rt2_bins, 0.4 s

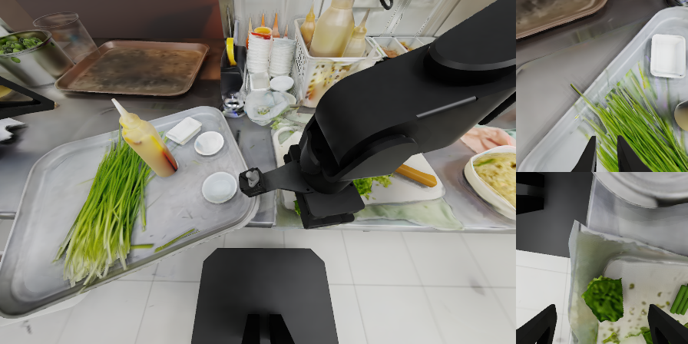R 319 -51 71, -1 5 -100, 99 17 -1, 67. L 456 395 162, 60 -27 -75, -43 -90 -1, 15. Base. Camera 218 27 340, 50 0 -86, 0 -100 0

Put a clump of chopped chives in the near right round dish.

0 130 122 125 128 126 127 80 128 128 128 128 128 128 213 128 128 128
